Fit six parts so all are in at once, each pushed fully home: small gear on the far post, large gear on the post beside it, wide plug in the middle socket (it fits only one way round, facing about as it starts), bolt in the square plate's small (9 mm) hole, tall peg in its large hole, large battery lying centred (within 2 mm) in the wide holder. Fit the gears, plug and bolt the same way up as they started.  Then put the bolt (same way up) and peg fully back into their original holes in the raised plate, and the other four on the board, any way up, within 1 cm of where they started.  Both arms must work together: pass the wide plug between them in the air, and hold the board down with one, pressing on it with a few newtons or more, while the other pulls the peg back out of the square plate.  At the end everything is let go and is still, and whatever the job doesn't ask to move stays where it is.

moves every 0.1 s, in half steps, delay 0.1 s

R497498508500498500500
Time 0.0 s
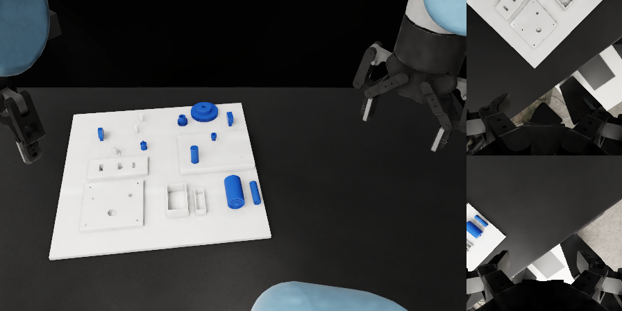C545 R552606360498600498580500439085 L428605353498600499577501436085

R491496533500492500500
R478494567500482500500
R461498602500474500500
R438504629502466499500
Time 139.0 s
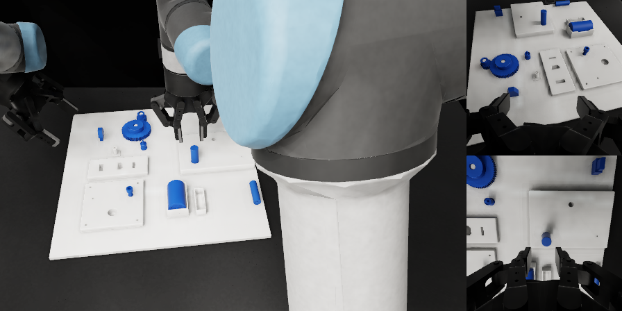C545 R478653411500600500599500513032 L418657419570571491487500401085

R497488503
R497488503
R498492501
R498496501
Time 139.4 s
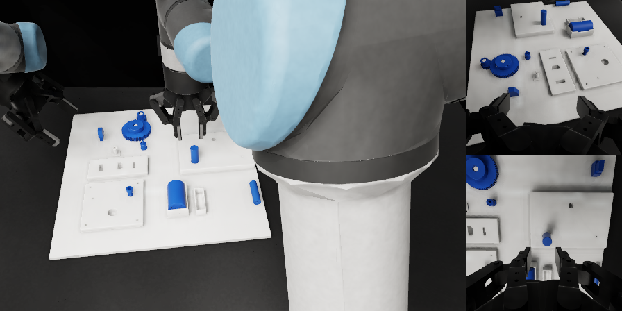C545 R477652411500600500599500514032 L418657419570571491487500401085

hold
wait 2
R463516477
R384552425
R322586370
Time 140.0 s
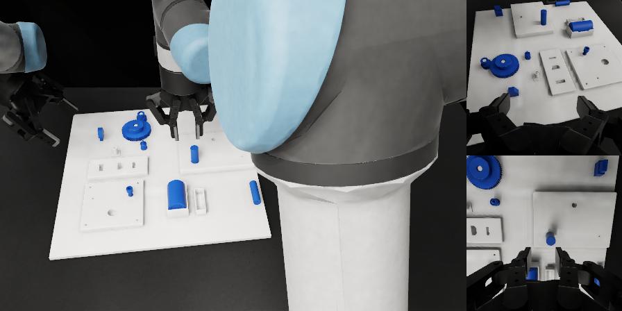C545 R473653409500600501599500514032 L418657419570571491487500401085

R340584371
R419548425
R481518478
R503508497
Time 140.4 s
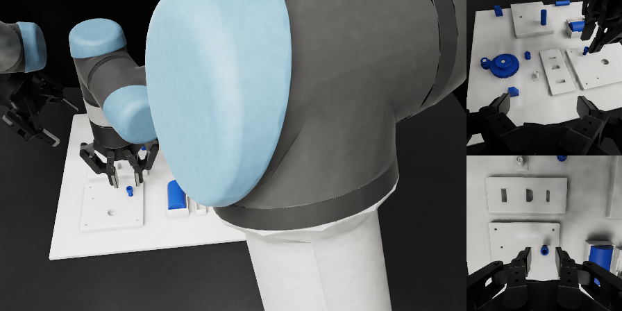C545 R449664391499600501599501514032 L418657419570571491487500401085

R504508498
R504508498
R504508498
R504506498
R502504499
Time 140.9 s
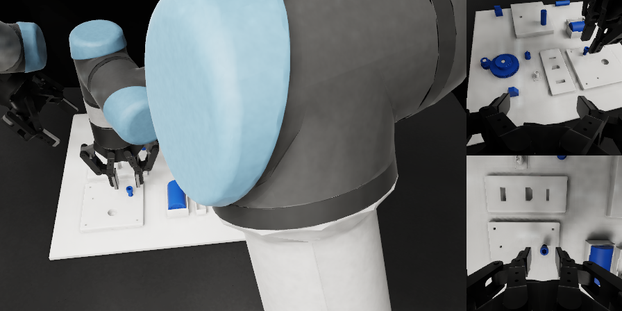C545 R449664391500600501599500514032 L418657419570571491487500401085

hold
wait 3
R501508502
R501524502
R502530499
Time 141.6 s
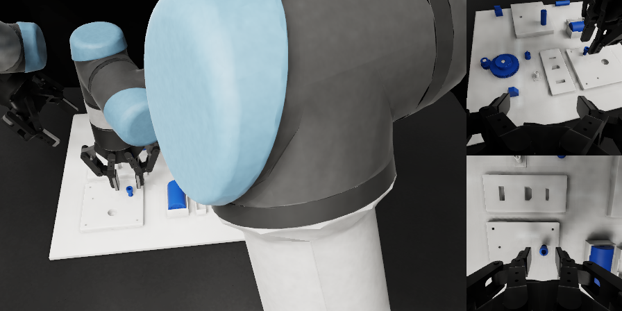C545 R450666391500600501599500514032 L418657419570571491487500401085

R502520499
R502506499
hold
hold
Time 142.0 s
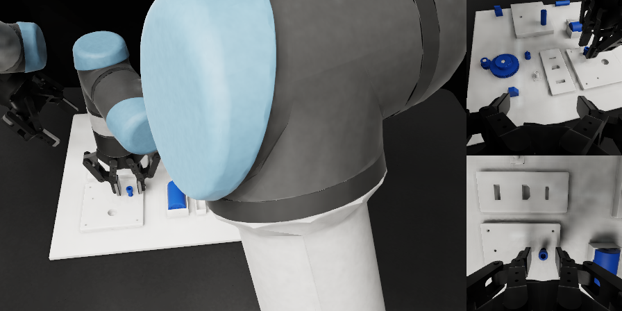C545 R450669391500600501599500514032 L418657419570571491487500401085

hold
R500500500499500498468
R500500500499500498468
R500500500500500500470
R498498501500500500486
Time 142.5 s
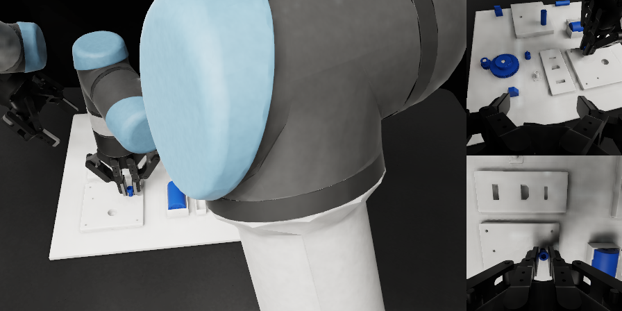C545 R450669391500600500599500514012 L418657419570571491487500401085

R498498501500500500489
R499498498500500500489
R497498499500500500489
R500498500
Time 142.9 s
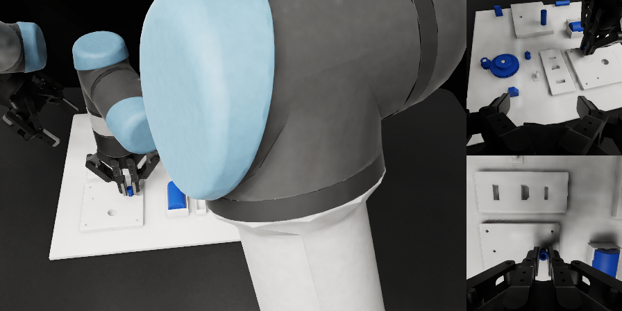C545 R450669391500600500599500514011 L418657419570571491487500401085

hold
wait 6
R498496501
R499494503
R499490503
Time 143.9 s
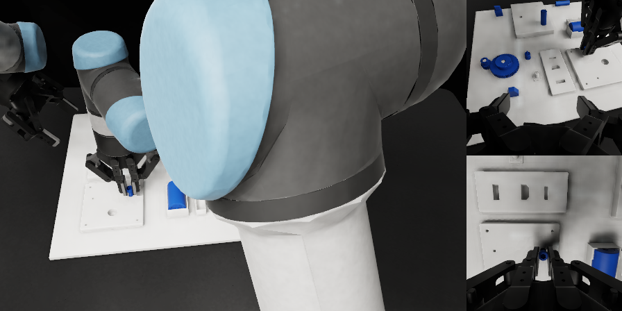C545 R450669391500600500599500514011 L418657419570571491487500401085

R499488503
R497486503
R497486503
R499486503
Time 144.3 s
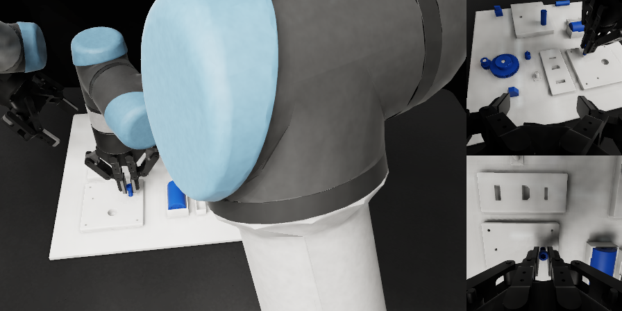C545 R450667391501600500599499514011 L418657419570571491487500401085

R499484503
R497480503
R495474504
R506462513
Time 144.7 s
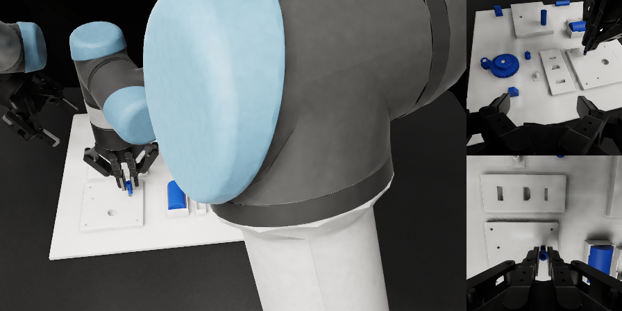C545 R450665391501600500599499514011 L418657419570571491487500401085

R515454519
R515466518
R505482511
R500496504
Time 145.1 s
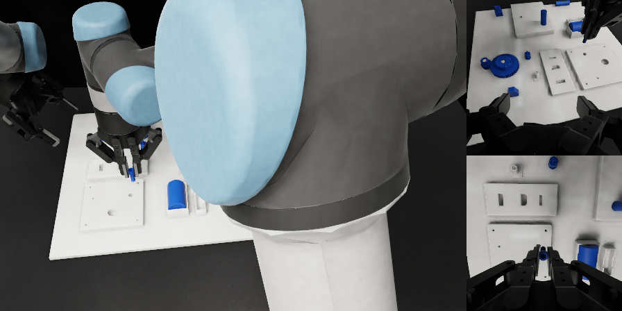C545 R452659393501600500599499514011 L418657419570571491487500401085

R500496504
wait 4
R538498549
R631496651
R726496729
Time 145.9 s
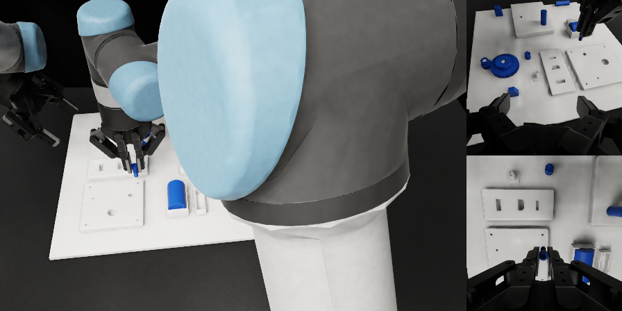C545 R456658399500600500599500514011 L418657419570571491487500401085

R675498666
R627502600
R550504537
R538504526
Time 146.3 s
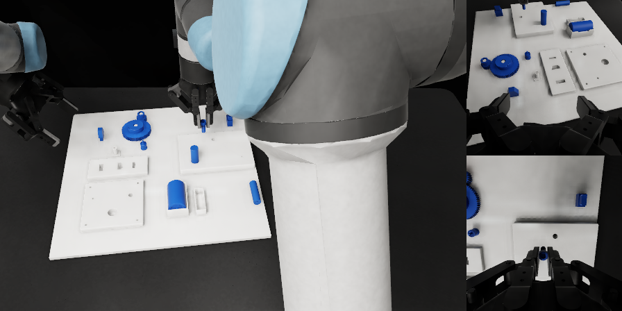C545 R485657427500600501599500514011 L418657419570571491487500401085

R499506498
R499506498
R499506498
R499506498
R499504498
hold
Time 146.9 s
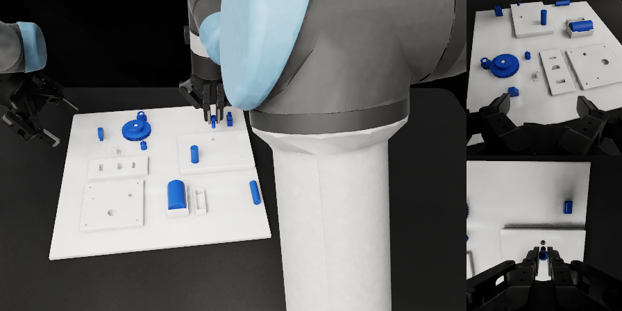C545 R488657429500600500599500514011 L418657419570571491487500401085

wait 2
R500510496
R501516493
R502514495
R501514497
R499518498
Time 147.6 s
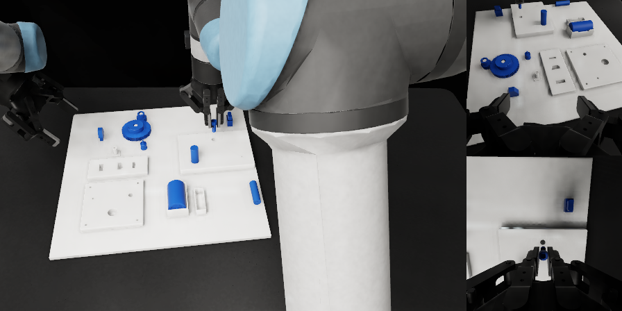C545 R488659428500600500599500513011 L418657419570571491487500401085

R499516498
R500514500
R500514500
R500514500
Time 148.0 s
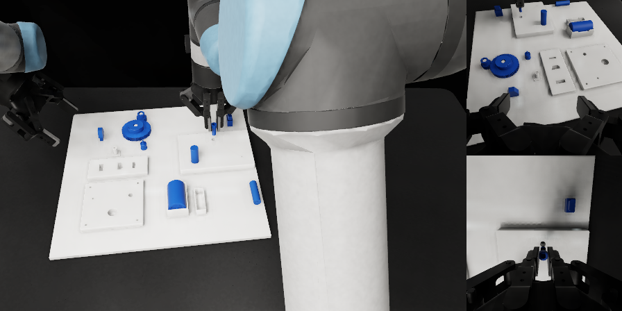C545 R488662428500600500599500513011 L418657419570571491487500401085

R500512500
R500512500
R500512500
R500508500
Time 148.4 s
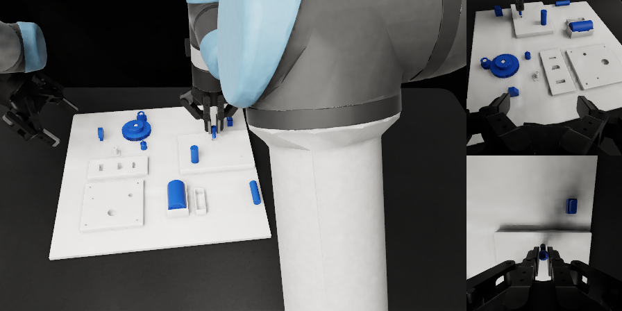C545 R488664429500600500599500513011 L418657419570571491487500401085

R500506500
R499506498
R500506500
R500504500
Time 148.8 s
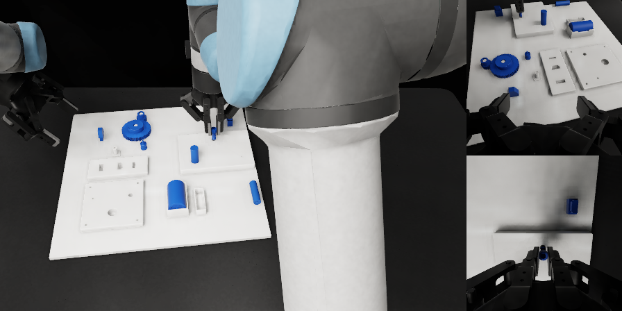C545 R488665429500600500599500513011 L418657419570571491487500401085

R500504500
hold
R500502500
R500504500
R500504500
R500504500
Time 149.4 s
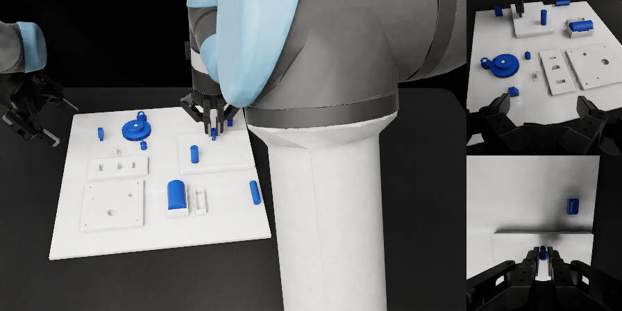C545 R488666429500600500599500513011 L418657419570571491487500401085

R499502498
R500504500
hold
R500504500
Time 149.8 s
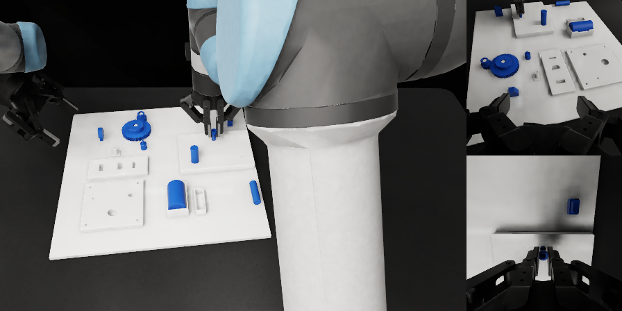C545 R488666429500600500599500514011 L418657419570571491487500401085

R500504500
R500504500
R500504500
R502504499
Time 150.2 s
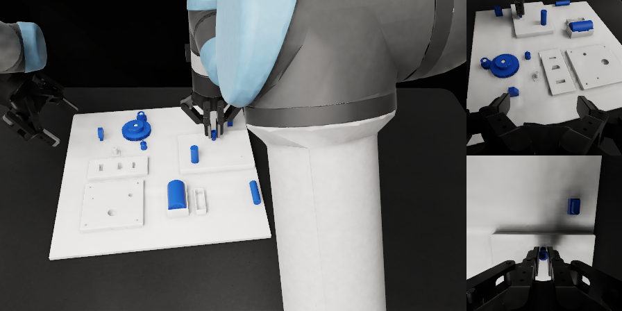C545 R488667429500600500599500514011 L418657419570571491487500401085

R501506497
R501504497
R500506500
R500506500
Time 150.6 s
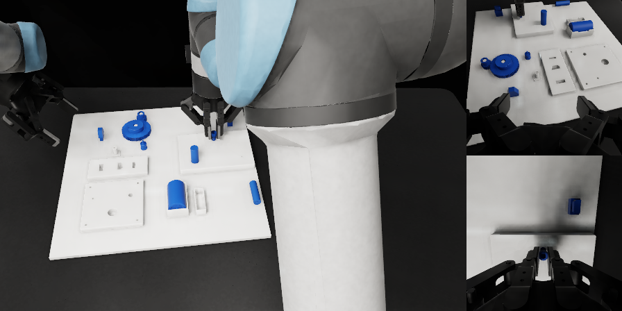C545 R488667429500600501599500514011 L418657419570571491487500401085

R500506500
hold
R500504500
hold
hold
